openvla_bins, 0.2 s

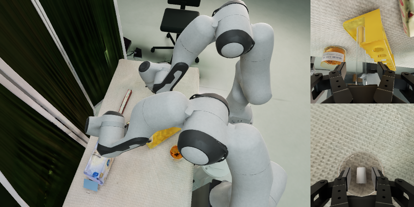R 42 -45 1168, 30 43 85, 24 83 -51, 36. L -40 169 942, 76 24 61, -16 -84 52, 55. Camera 1002, 0 -52 -85

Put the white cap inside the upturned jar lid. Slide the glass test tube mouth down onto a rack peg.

129 119 111 128 128 128 120 110 127 122 128 127 128 173
